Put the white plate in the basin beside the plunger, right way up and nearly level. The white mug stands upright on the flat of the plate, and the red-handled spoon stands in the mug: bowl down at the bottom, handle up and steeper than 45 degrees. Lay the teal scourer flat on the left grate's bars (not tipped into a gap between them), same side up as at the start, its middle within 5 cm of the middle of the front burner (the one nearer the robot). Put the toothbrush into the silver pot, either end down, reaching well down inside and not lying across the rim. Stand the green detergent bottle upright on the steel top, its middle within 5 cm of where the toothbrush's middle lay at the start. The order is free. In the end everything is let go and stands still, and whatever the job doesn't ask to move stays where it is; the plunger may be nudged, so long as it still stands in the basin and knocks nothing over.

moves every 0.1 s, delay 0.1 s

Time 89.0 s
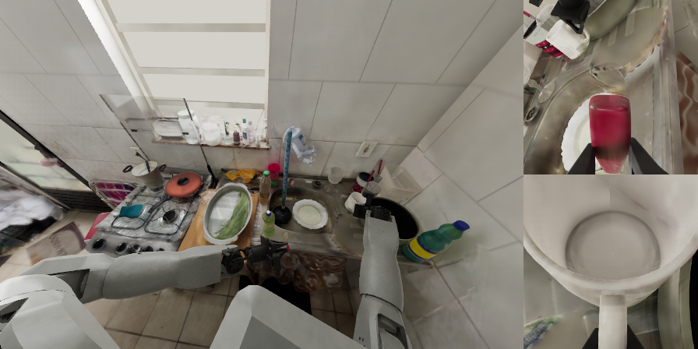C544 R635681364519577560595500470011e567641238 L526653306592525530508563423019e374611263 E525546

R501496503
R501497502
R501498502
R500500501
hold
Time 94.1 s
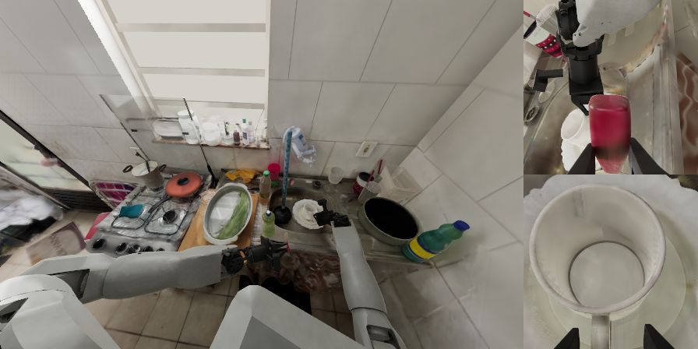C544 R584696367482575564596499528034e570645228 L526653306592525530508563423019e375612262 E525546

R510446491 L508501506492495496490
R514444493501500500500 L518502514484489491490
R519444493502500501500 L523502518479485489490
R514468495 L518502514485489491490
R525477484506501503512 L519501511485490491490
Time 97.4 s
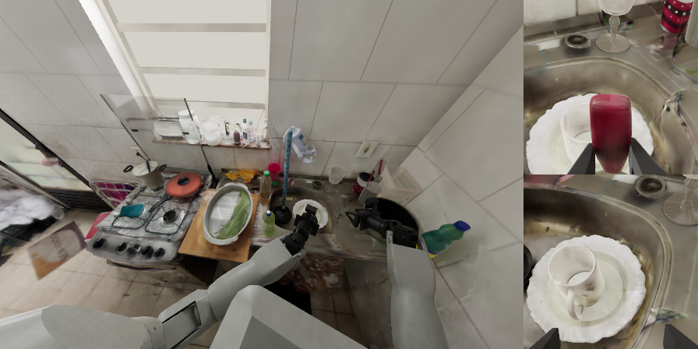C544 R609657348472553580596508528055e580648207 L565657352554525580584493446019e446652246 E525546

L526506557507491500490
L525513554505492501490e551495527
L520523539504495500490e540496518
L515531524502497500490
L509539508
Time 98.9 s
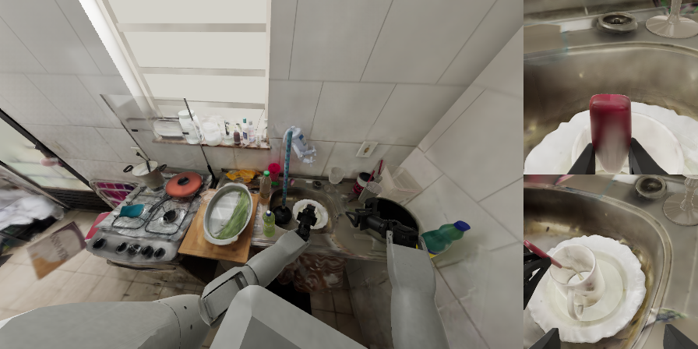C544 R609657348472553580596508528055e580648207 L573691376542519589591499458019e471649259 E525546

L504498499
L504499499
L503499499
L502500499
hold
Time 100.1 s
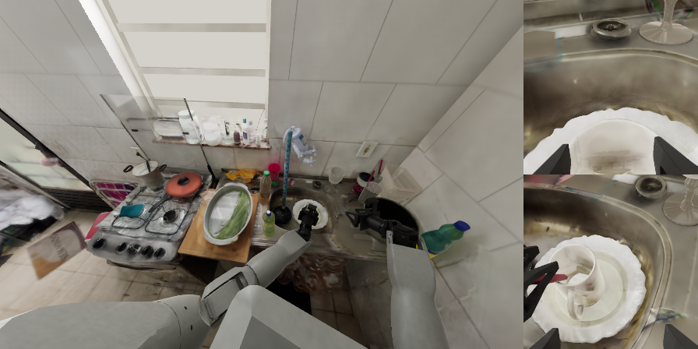C544 R609657348472553580596508528055e580648207 L575686374543517588590497456048e470650257 E525546

L485487476499500501506
L483476477500499501505
L485465479
L485453469498503500500
L482450458495506500500
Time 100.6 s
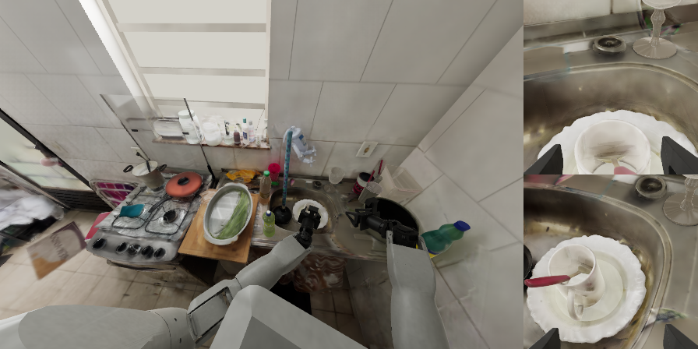C544 R609657348472553580596508528055e580648207 L570674363543519588590498456054e460652249 E525546

L475461446492510499500
L473482436489514500500
L476497449490511502500
L481499466493507502500
L491500485497503501500
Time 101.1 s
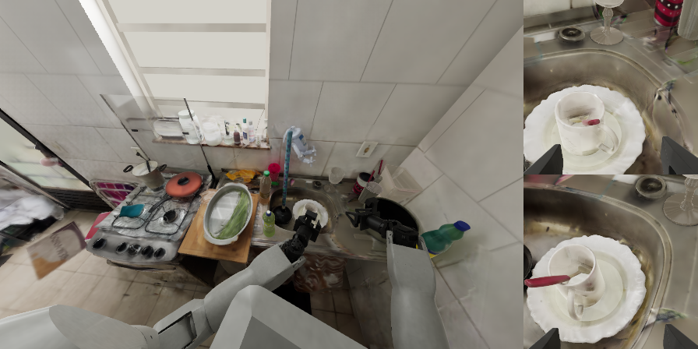C544 R609657348472553580596508528055e580648207 L559660338558532575580492441054e440652237 E525546

L497497496
hold
L499502501
L499502501
L499502501
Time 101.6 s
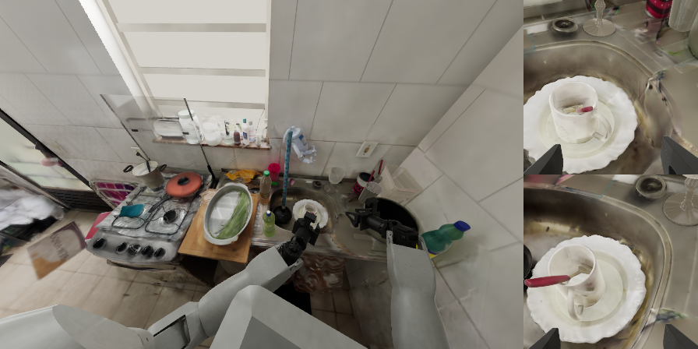C544 R609657348472553580596508528055e580648207 L559658336559531574580490440054e437651236 E525546

hold
hold
hold
hold
hold
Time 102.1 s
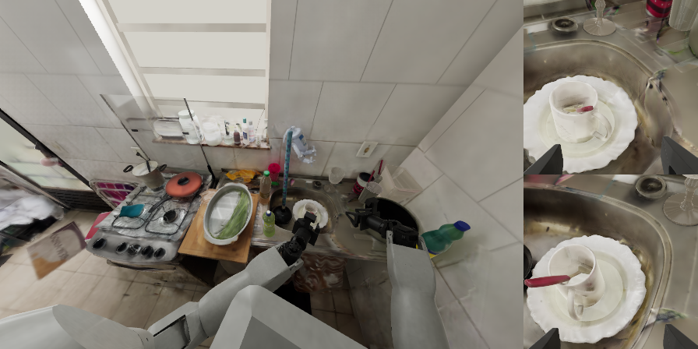C544 R609657348472553580596508528055e580648207 L559658336559531574580490440054e437651236 E525546

hold
hold
hold
hold
hold
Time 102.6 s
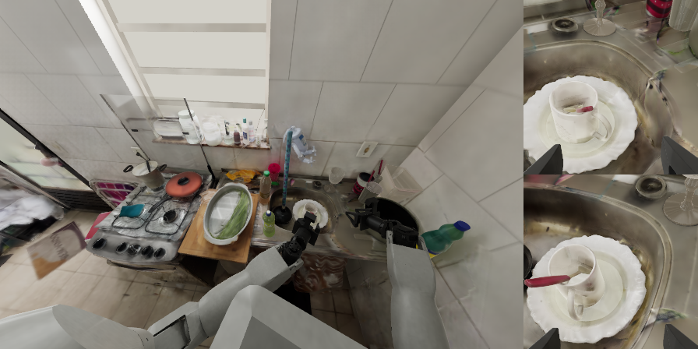C544 R609657348472553580596508528055e580648207 L559658336559531574580490440054e437651236 E525546

done
